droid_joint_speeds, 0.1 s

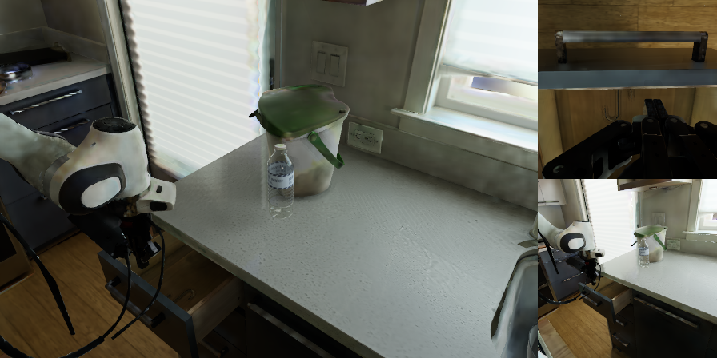R joints -27 -12 48 -151 22 145 1, 399 148 -1, 0 6 -100, -1 100 6, 0. Camera 95 -484 638, 63 55 -55, 66 -75 0

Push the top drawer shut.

[0.66, -0.20, -0.16, -0.56, 0.40, 0.31, 0.02, 1.00]
